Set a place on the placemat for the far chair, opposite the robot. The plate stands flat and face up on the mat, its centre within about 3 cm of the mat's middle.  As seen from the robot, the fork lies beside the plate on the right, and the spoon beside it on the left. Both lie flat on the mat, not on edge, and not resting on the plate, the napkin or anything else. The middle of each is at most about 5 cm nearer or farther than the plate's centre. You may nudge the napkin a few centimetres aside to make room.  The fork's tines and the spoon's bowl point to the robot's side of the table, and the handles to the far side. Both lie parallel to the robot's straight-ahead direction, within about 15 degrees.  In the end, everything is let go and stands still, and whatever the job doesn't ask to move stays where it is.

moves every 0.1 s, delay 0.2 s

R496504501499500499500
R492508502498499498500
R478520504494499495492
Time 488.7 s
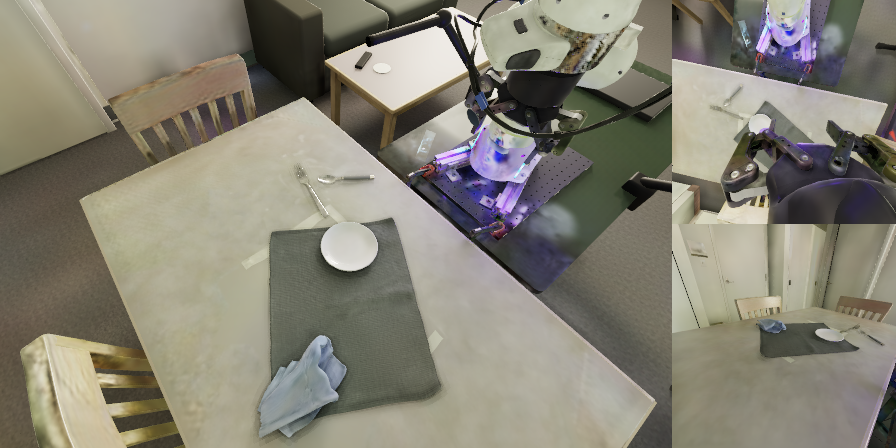C556 R568594351505599515575506434088e635510437

R466531506491498492492
R451545510487497488486
R442555511484496484492
R436561511483496482485
R433564511483497482492
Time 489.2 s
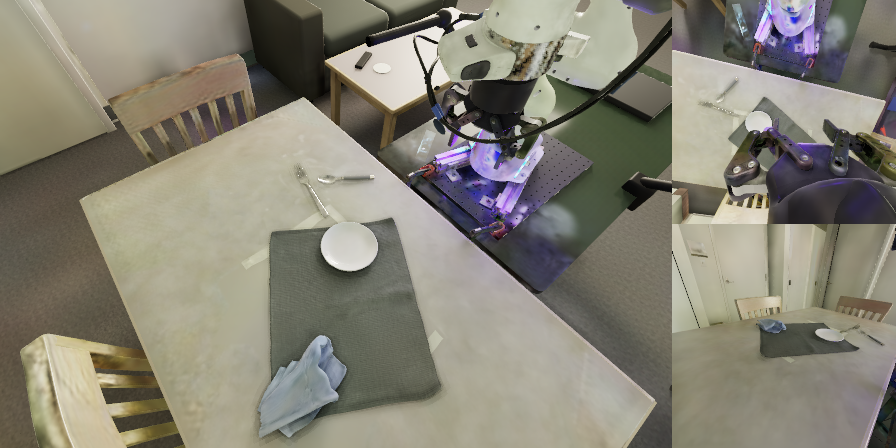C556 R559602354511599506577495436076e630509436

R431565509483497482485
R429564508484497482492
R425563507484496482485
R422564507484496483492
R420566507485496482485
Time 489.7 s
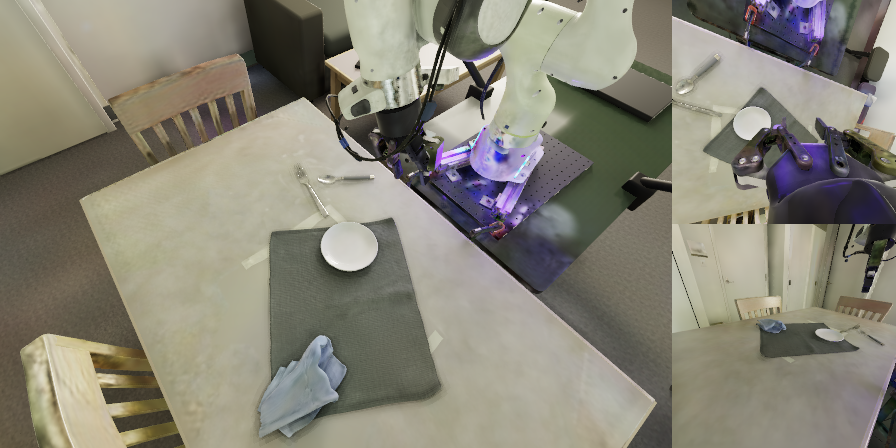C556 R537624360533593484574464443054e608506422

R421567508485495481491
R423566507485495481486
R424565507485495481492
R432559505486495483489
R439552502487496485495
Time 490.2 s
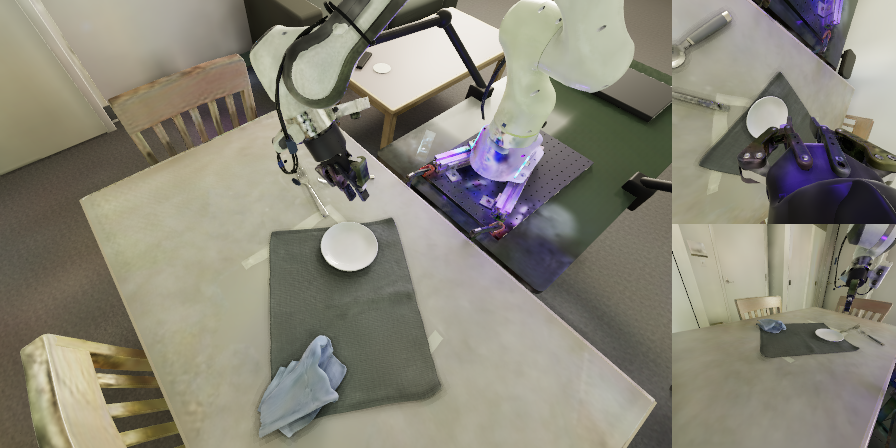C556 R513646365552579468565439454033e573519400

R449541499488497488493
R456531497489497490500
R464521497491498492495
R469515497492498493500
R477507496494499495500
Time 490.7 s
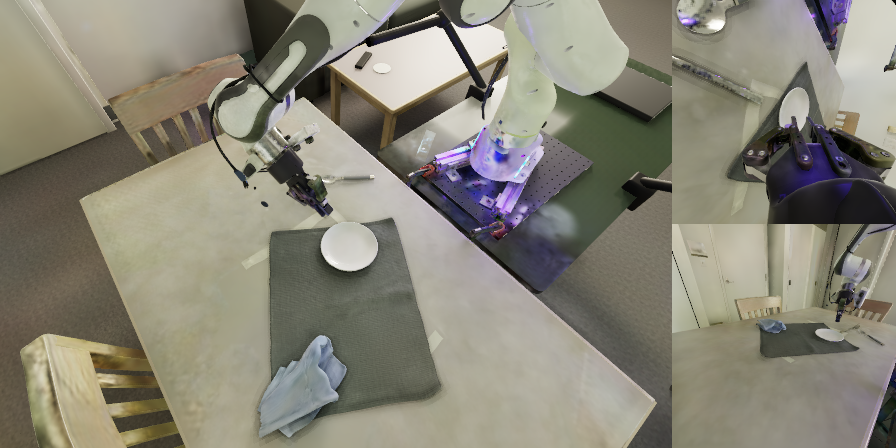C556 R496664368565566461554425463022e546544396

R483502496495499497500
R488499495496500498500
R491496495496500499500
R493495495497500499500
R494495496497501499500
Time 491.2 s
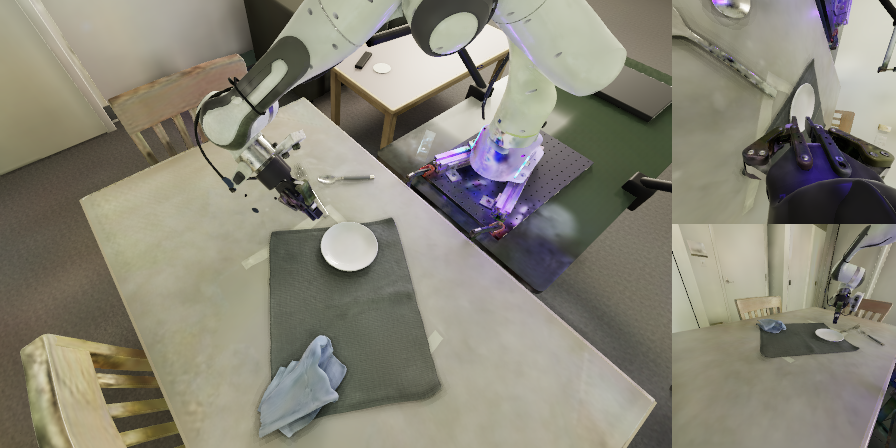C556 R491668369568562460552421467020e540555398

R495497497497501499500
R497500499
hold
hold
hold
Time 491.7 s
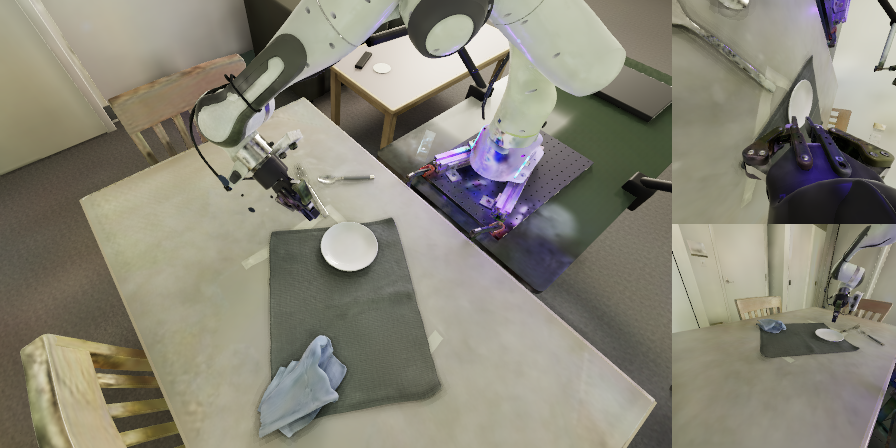C556 R489666368568560458551420469020e539556399

hold
R501498499
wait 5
R503506499
R505512498
R507522497
R509530496
R507528497
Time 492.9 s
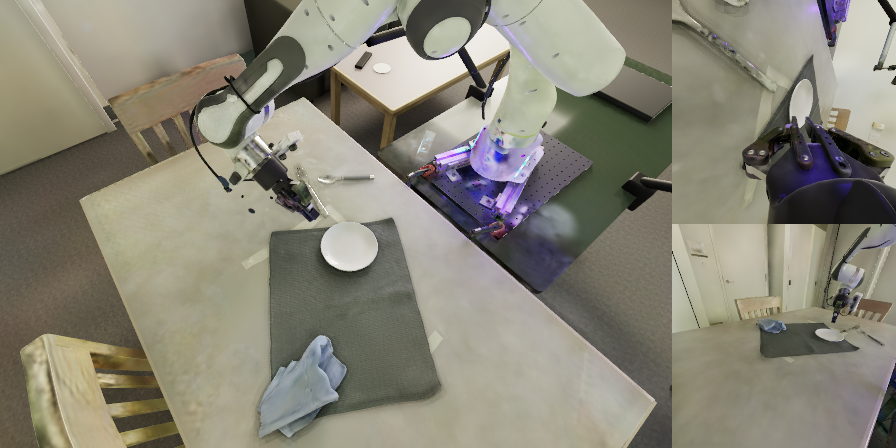C556 R489667367569559458551419469020e539557399

R507526496
R507522495
R509517493
R510513492
R509510494
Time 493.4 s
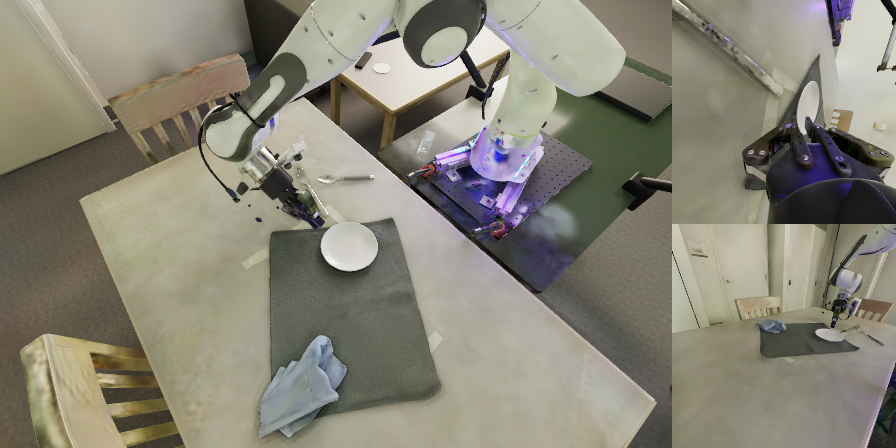C556 R493674366570558458549419469020e538560398

R509508494
R508506495
R509505495
R509504495
R510503495
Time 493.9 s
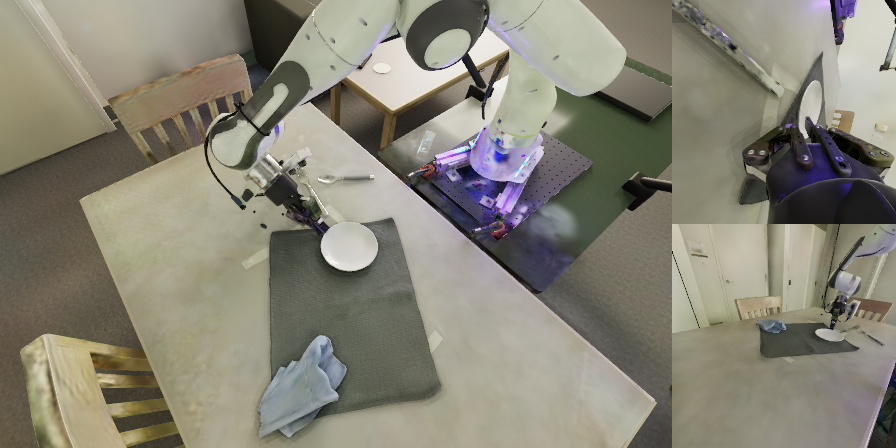C556 R495677364570558459549419469020e538560397

R508502496
R506501498
R504501499
R503501500
R503500500
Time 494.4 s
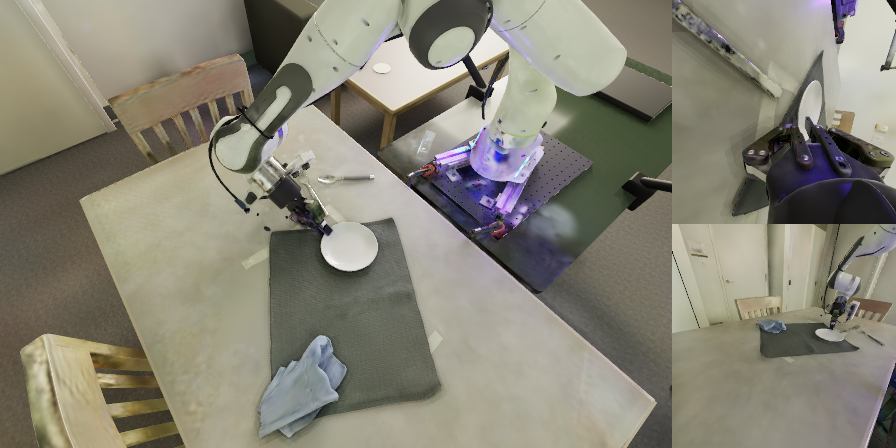C556 R497678363570558459550419469020e539559396

R502500499
hold
hold
hold
hold
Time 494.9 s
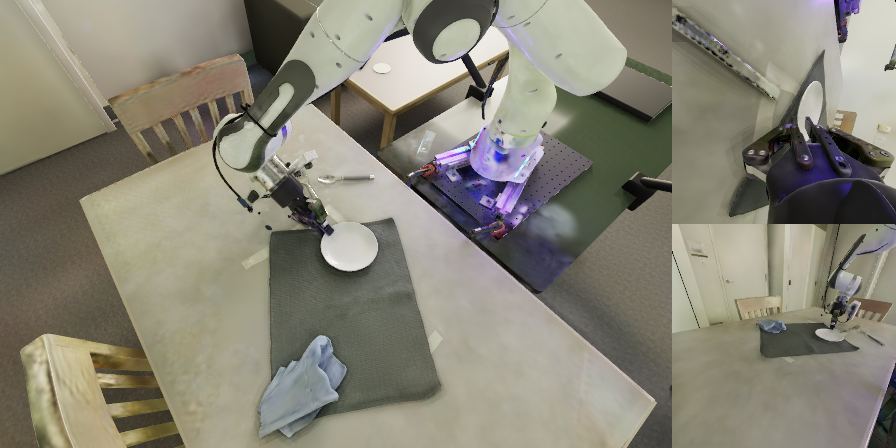C556 R498677363568560458551420469020e540557396

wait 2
R500501500
R501502499
R501502499500500500480
R501502499500500500480
R501502500500500500483
R501501500500500499493
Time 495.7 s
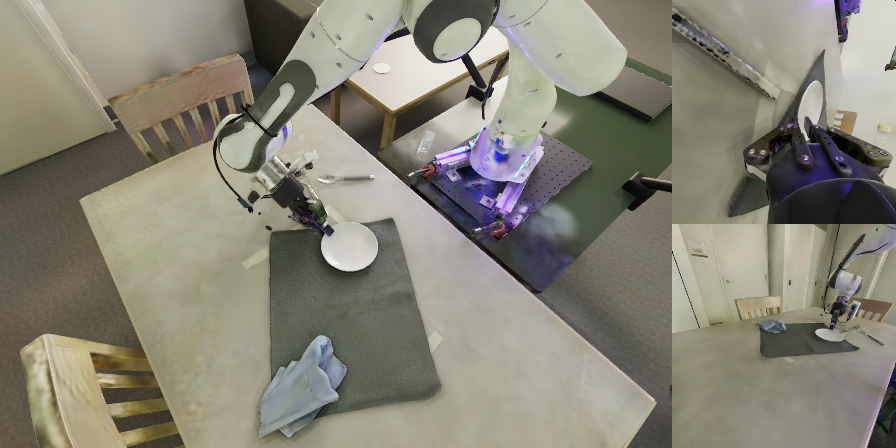C556 R498678362568560458551420469012e540556396

R501501500500499499495
R501501500500499499495
R501497500500499499495
R501494500
R501487500
R501479500
R500469497
R501461495
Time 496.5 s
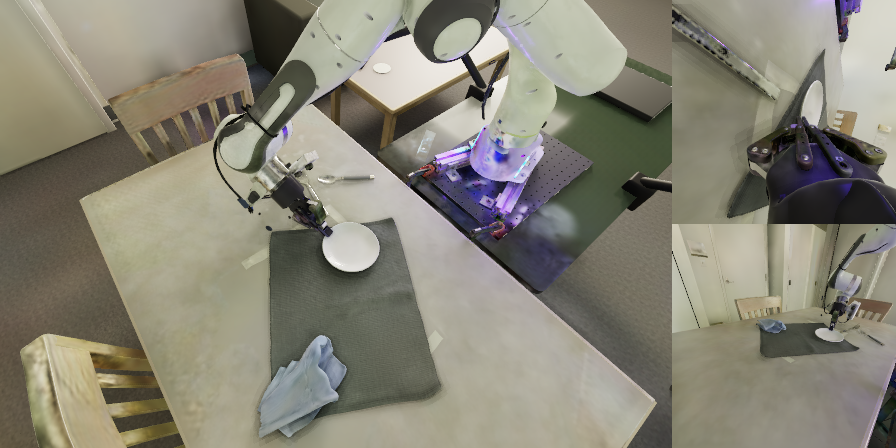C556 R498677362568560458551420469005e540556396

R501456492
R503454491
R505464494503500498496
R506475498503500498496
R508485502503500497496
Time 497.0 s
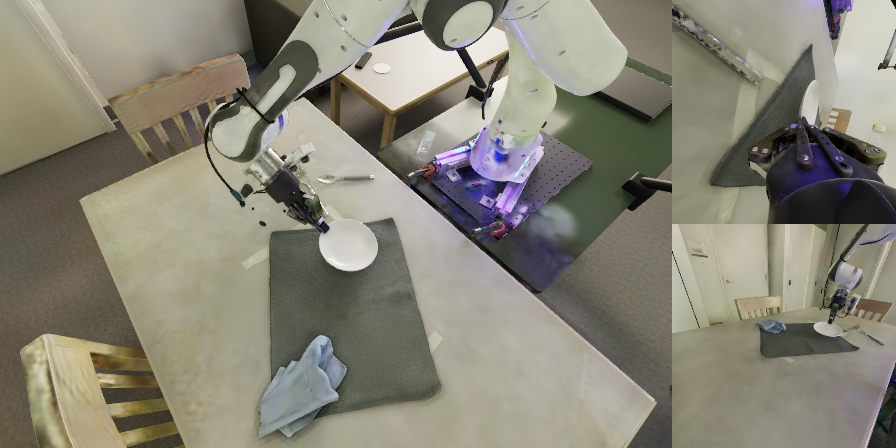C556 R496667358567560457553420471004e542551396

R508491505503500497496
R506493506503500497496
R505493506503500497496
R503492505503500498496
R502492504
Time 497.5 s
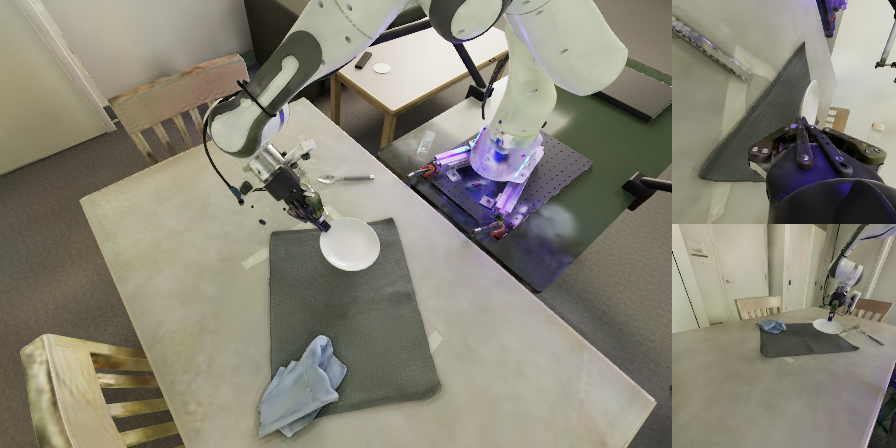C556 R497664357567560457552420470004e544548396

R501494503
R501497502
hold
R500502501
R500502501
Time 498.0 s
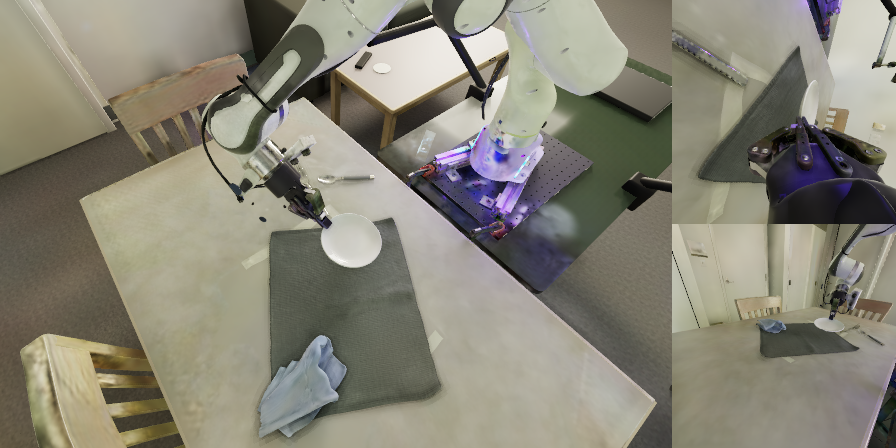C556 R498662358568560459551420468004e545547396

R499502501
R499501500
R498501500
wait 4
R498502493
R497503486
R494505469
R491507453500500501496
R488510439
R486513431501501502496
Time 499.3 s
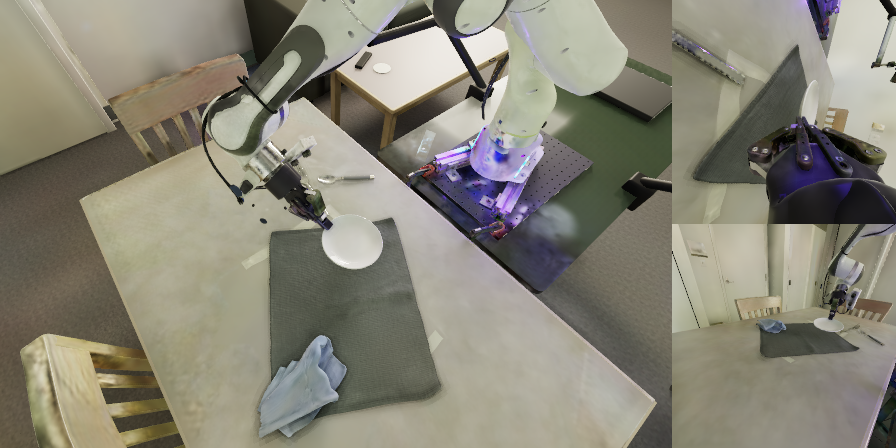C556 R498662356569560459551420469004e545548395

R486517432501501503496
R486521437501502503496
R486525450501502502496
R487529461
R488530473499503500496
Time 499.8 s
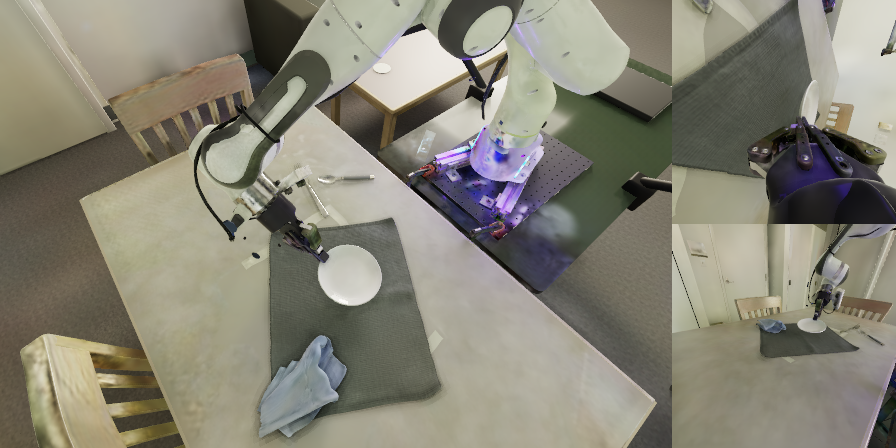C556 R497664335568562461554422468004e544553389

R489530480499503500496
R490526485499504500496
R491522486499504501496
R492517486498503501496
R493513486498503501496
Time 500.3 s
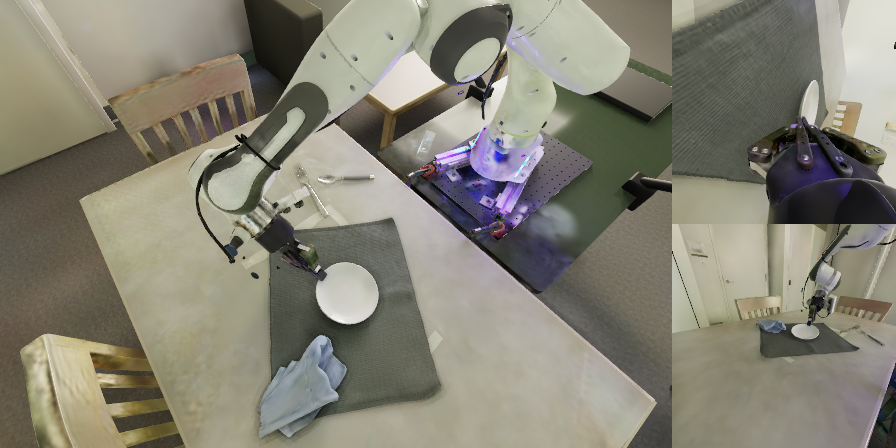C556 R496673330568563463554422467004e542561386

R493511487498503501496
R493511488498503501496
R493511489498503500496
R493511489498503500496
R494511489499503500496
R494511489499503501496
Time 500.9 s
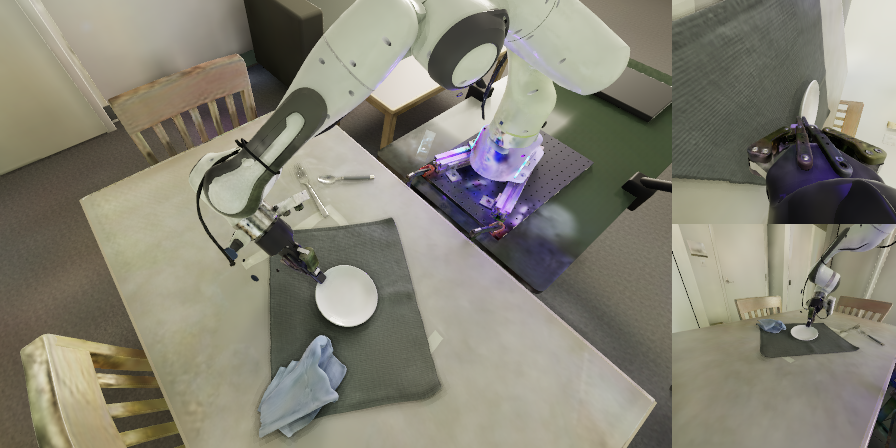C556 R495674329568563462554422468004e542563386

R495510491
R495508493
R496506496
R497504498
R498502499
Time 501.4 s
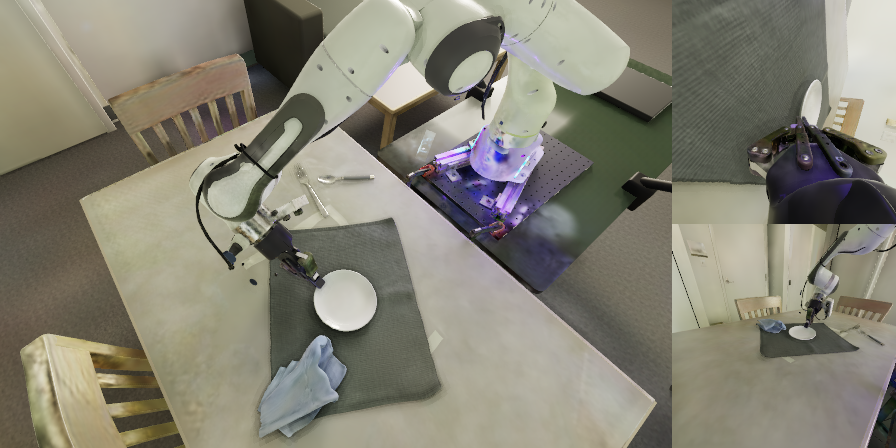C556 R494676327568562460553421468005e541565386

hold
hold
hold
hold
hold
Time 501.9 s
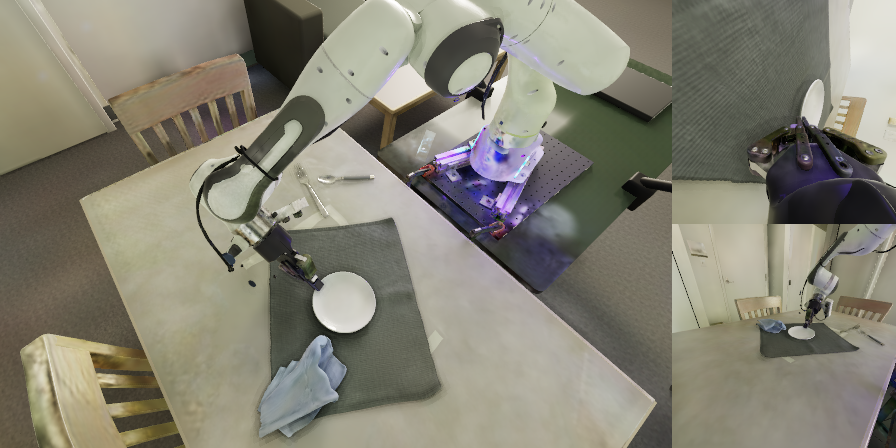C556 R494677326567563459553422467005e541566385

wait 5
R501500502500500500514
R501500502500500500510
R501500502500500500510
R505496501
R505495501
R505495501
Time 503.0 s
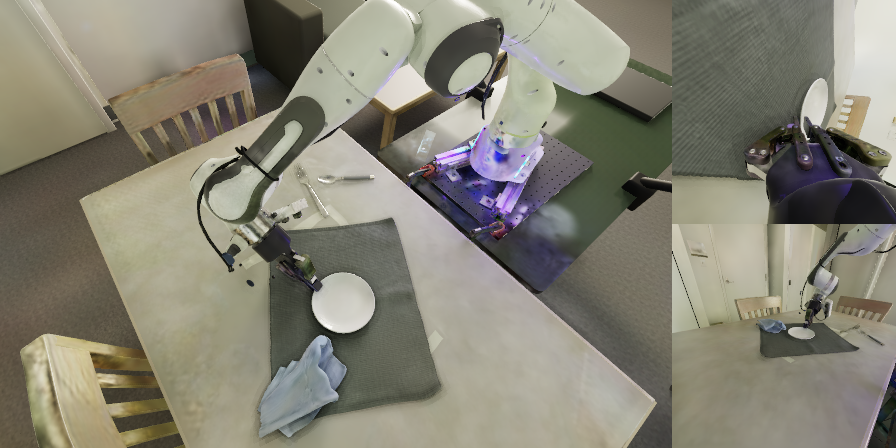C556 R492678326565564459554423466015e541566385

R505495501
R505495501
R503495501
R502496501
R495494504
R489491507
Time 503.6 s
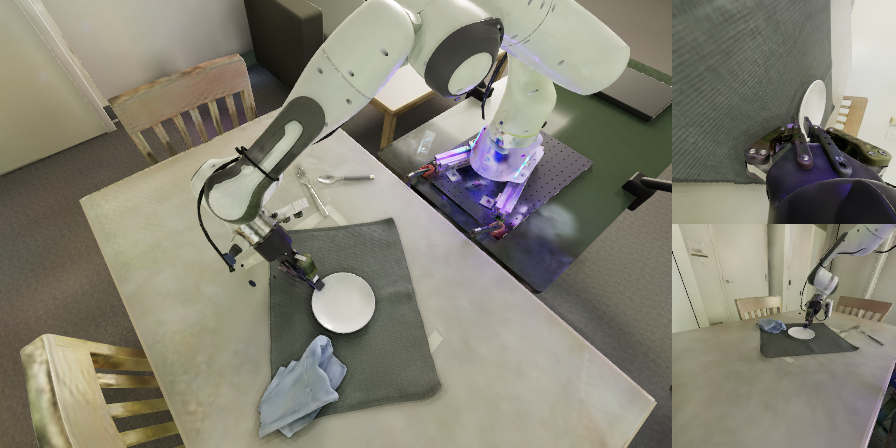C556 R494678326566563459553422467015e541566385

R484486511
R479481512
R481476514502494504500
R483473515505489508500
R489478535508480515508
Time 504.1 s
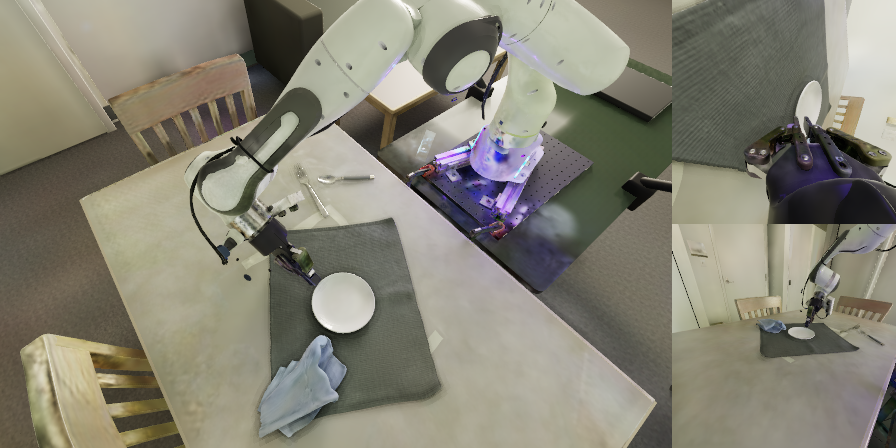C556 R491674329566563459553422467015e541564386

R493483555510473521508
R497489572510468526510
R499493580509467529500
R503493583505465531508
R507493584503463531500
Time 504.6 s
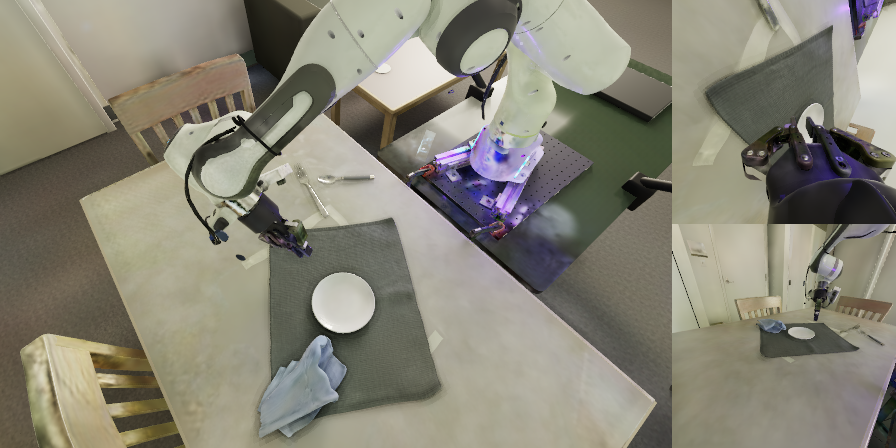C556 R485667345559579483576438478025e545554386

R510491582500463531507
R512490579497464530500
R513490568495468526506
R513490559495471523500
R511491545495476519500
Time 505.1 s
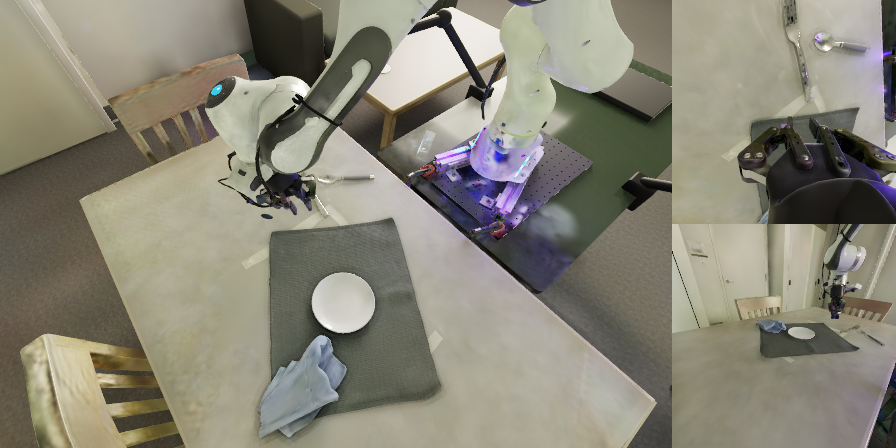C556 R482666375527596504595473514035e559532390

R507492536495479516500
R503492527495483513500
R500493523496485511500
R497494513497489508500
R496496504498493506500
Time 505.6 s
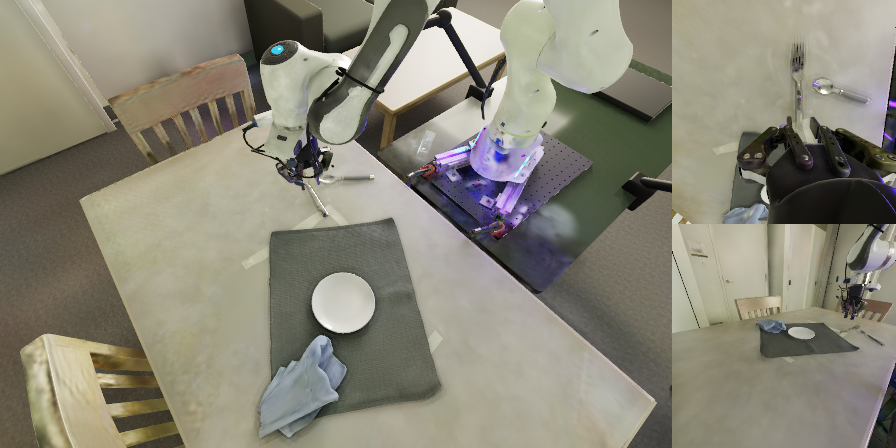C556 R485664392507600502592493539037e568521399

R495497498499495504500
R494498495499496504500
R494498496499497504500
R494498497499497503500
R495498499499498502500
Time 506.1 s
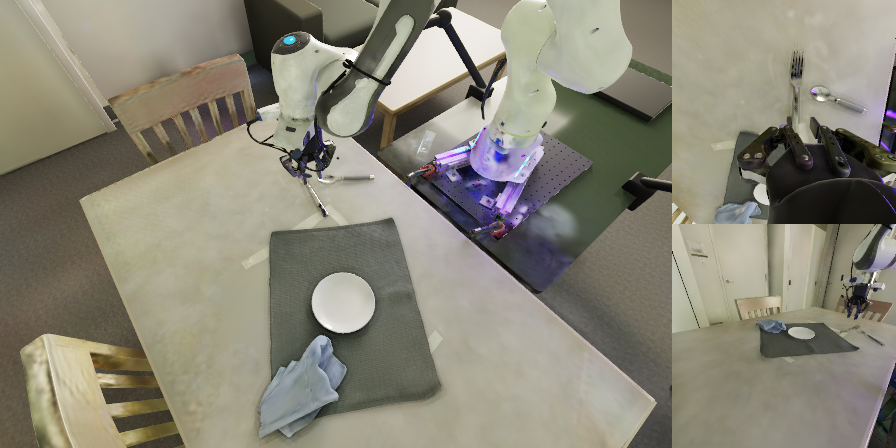C556 R486663395503600501590497544037e570519401

R496498500
R498499501
hold
hold
hold
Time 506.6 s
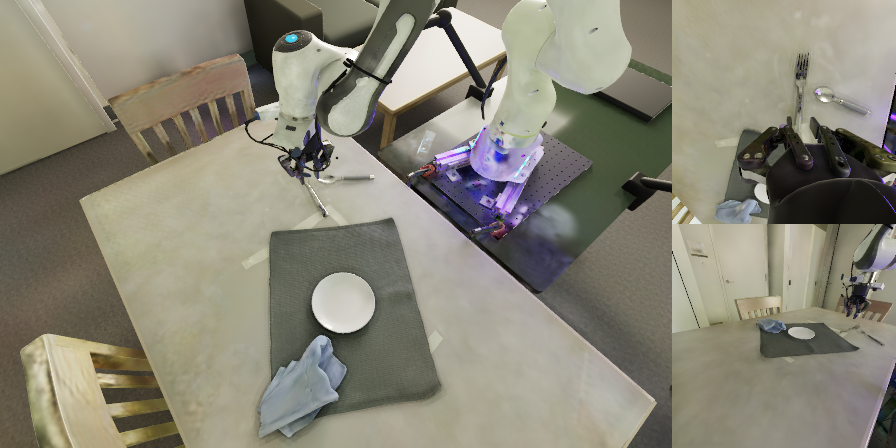C556 R484662395501600500589500545037e570519402

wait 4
R500507503501499500500
R500513506501498500500
R501524510501496500500
R501534513501495500500
R500538512500496500500
R498538509
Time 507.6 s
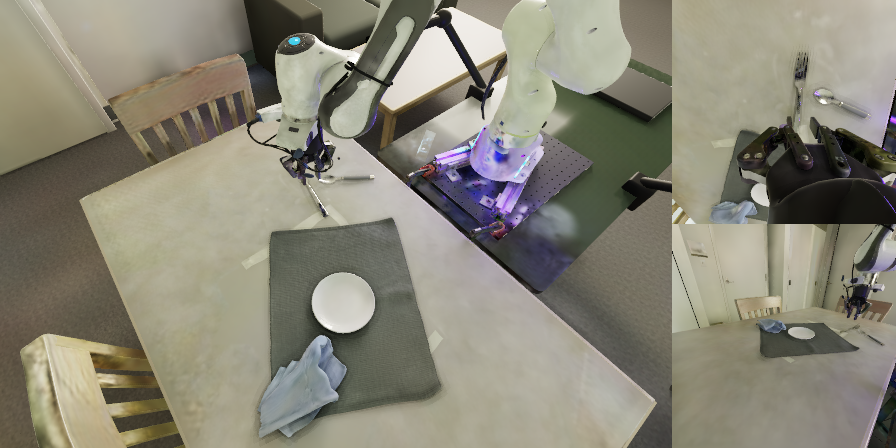C556 R485665396500600500588500548037e569519402

R497534504
R496529501
R494523498
R493519497
R492516497
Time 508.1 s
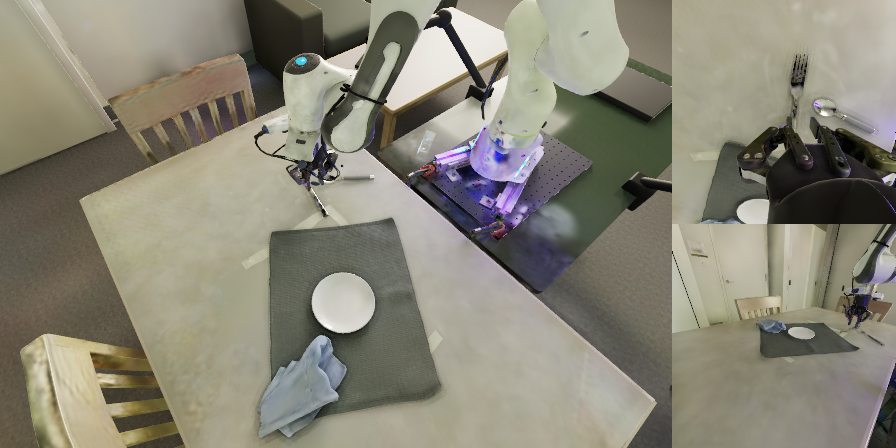C556 R487676400500600501586499551037e563524402

R492515498
R492512498
R492510498
R492508498
R492507498
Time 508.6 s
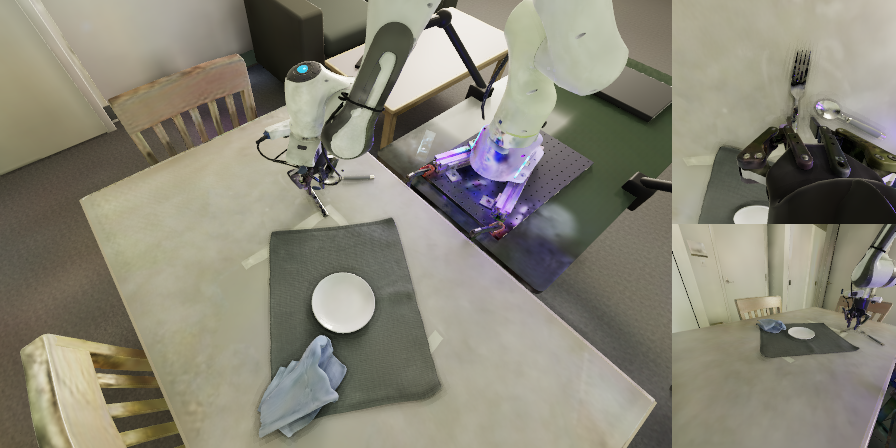C556 R487679400500600501586499551037e561526401

R492507498
R493506498
R496505499
R498503499
hold
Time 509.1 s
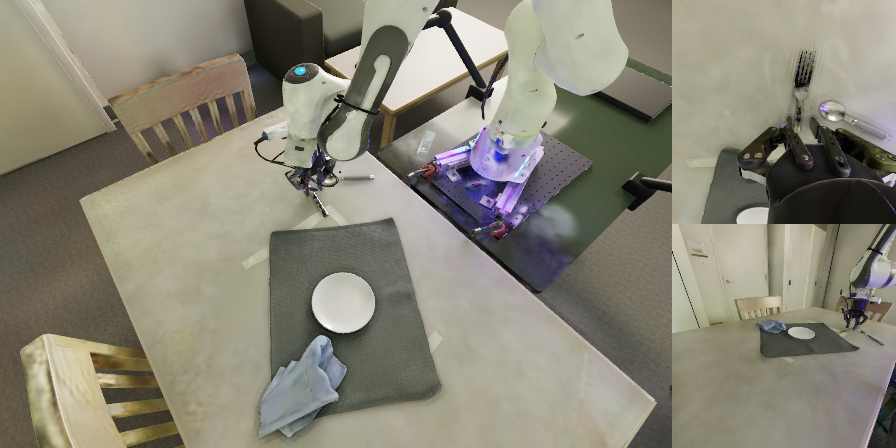C556 R485680399500600500586500550037e560527401

hold
R501498500
R501498500
R502498500
R502498500
R502498500
R502498500
R502498500
R502498500
R502498500500500500463
R502499500500500500463
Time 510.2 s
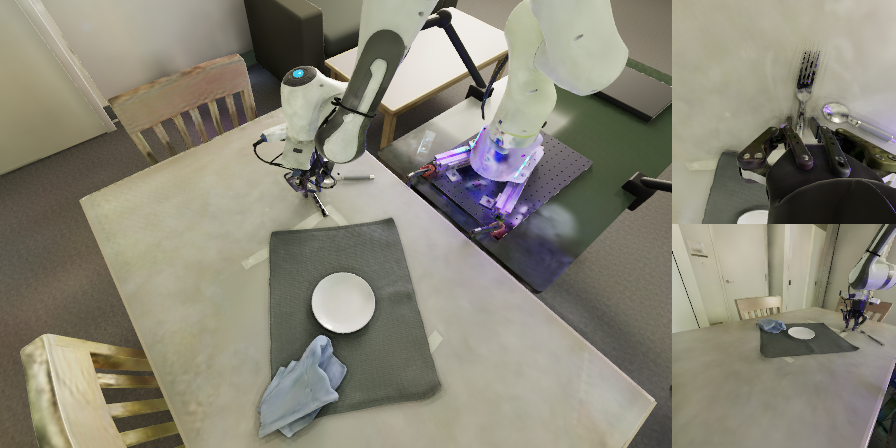C556 R485681399500600500587500550037e559528400

R502498500500500500466
R502498500500500500476
R502498500500500500486
R502499500500500499491
R502495500500500499491
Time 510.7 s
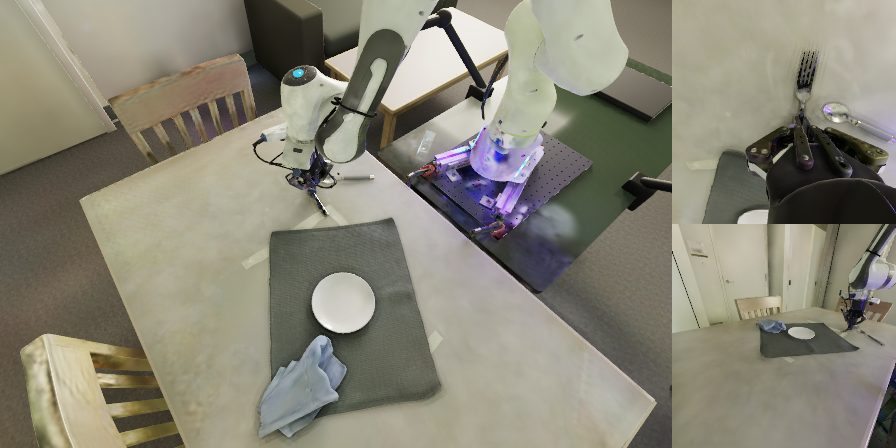C556 R485681399500600500587500550009e559528400

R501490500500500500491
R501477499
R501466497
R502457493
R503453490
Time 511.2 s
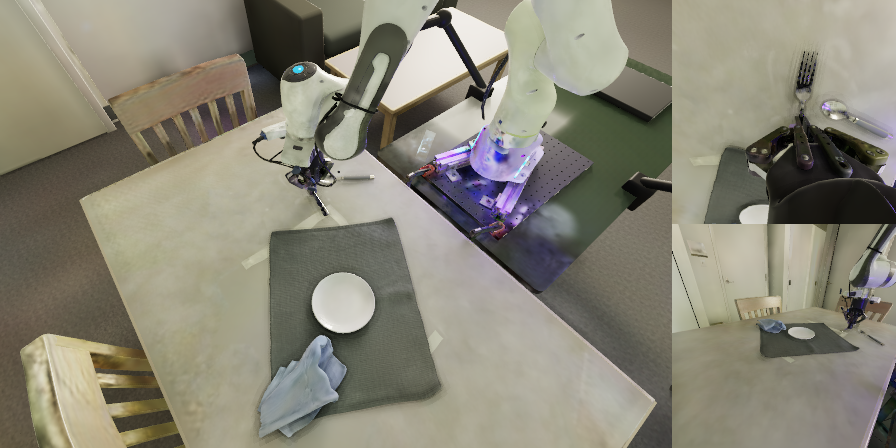C556 R485678398500600499587500550009e561526401

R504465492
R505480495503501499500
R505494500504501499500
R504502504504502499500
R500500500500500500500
